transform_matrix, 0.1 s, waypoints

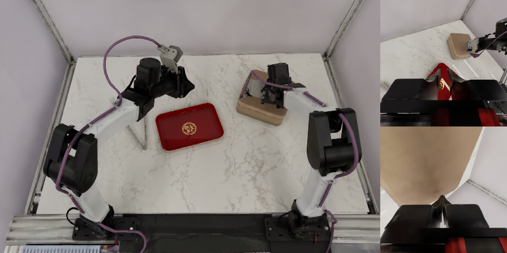R 464 -314 89, 60 -16 -78, 76 -18 62, 0. L 431 36 202, 66 -66 -35, -59 -75 30, 22. Camera -169 7 955, 50 3 -86, 0 -100 -3
right matrix: 0.237 0.765 0.599 0.464 0.971 -0.177 -0.159 -0.314 -0.016 0.619 -0.785 0.089; gripper: 0.000
left matrix: 0.464 -0.586 0.664 0.431 -0.008 -0.753 -0.658 0.036 0.886 0.301 -0.354 0.202; gripper: 0.022

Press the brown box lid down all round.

right matrix: 0.084 0.757 0.648 0.435 0.997 -0.064 -0.054 -0.306 0.001 0.650 -0.760 0.143; gripper: 0.030
left matrix: 0.468 -0.587 0.661 0.430 -0.008 -0.751 -0.660 0.036 0.884 0.304 -0.356 0.201
